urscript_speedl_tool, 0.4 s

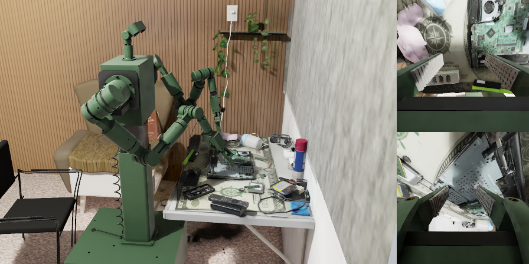R 147 803 1736, 43 86 27, -67 11 73, 58. L 124 740 2068, 17 98 -2, -11 0 -99, 81. Camera 874, 0 34 94, 100 0 0

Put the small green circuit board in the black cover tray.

speedl(in_tool([-0.162, -0.201, 0.123, 0.59, -0.42, 1.01]), a=5) # right
rq_move(76) # right
speedl(in_tool([0.000, 0.000, 0.000, 0.00, 0.00, 0.00]), a=5) # left
rq_move(6) # left
